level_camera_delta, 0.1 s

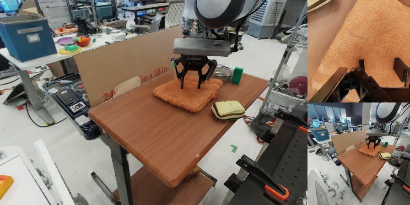R 121 307 529, 0 100 0, -99 0 15, 50. Camera 343, 0 58 82, 100 1 0

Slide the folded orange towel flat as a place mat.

R504500495499499500501
